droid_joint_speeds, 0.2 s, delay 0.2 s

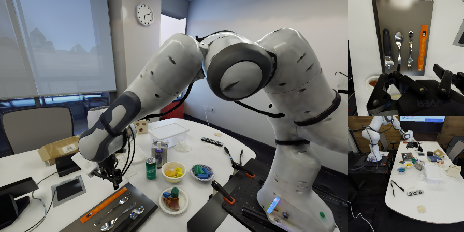R joints 62 50 -26 -96 30 138 100, 523 420 164, 0 0 -100, 98 18 0, 88. Camera -1 556 657, 68 -65 -34, -68 -73 4

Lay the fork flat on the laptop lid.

[-0.01, 0.00, 0.00, 0.01, -0.01, 0.00, 0.00, 0.00]
